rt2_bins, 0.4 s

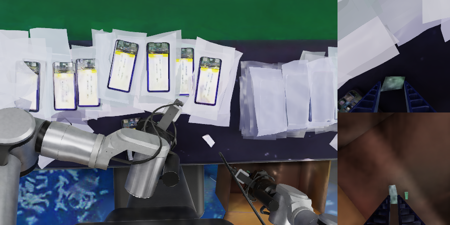R -75 -382 -216, 2 14 -99, 82 -56 -7, 12. L 180 -23 25, 19 -13 -97, -57 -82 0, 36. Camera 290 -15 839, -8 -5 -100, -2 -100 5

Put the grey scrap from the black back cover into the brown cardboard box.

0 127 127 120 126 130 126 255 128 128 126 128 128 128 255
